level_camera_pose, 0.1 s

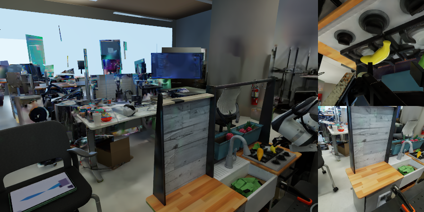R 766 525 1041, 3 76 65, -100 5 -2, 58. Camera 636, 0 25 97, 100 0 0
R691631510503576565400505498058

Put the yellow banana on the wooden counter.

R692631512503575567400505499058
